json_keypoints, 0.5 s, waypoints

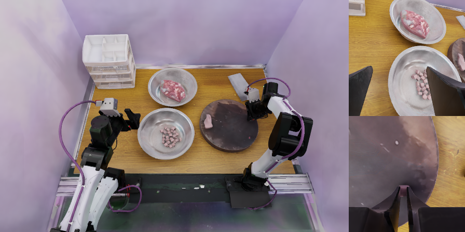R 334 -368 59, 35 17 -92, 35 -94 -4, 9. L 251 236 247, 94 -25 -25, -17 -94 30, 86. Camera -169 45 965, 50 -1 -87, -1 -100 0
{"right": {"points": [291.8, -388.5, 169.3, 328.7, -354.4, 59.3, 339.1, -381.9, 58.2]}, "left": {"points": [138.3, 265.9, 277.5, 241.6, 186.4, 263.2, 259.5, 285.5, 231.5]}}

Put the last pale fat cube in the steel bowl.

{"right": {"points": [265.4, -212.6, 246.2, 308.4, -182.4, 137.8, 316.0, -200.9, 137.5]}, "left": {"points": [138.3, 266.1, 277.3, 241.5, 186.4, 263.3, 259.6, 285.5, 231.5]}}
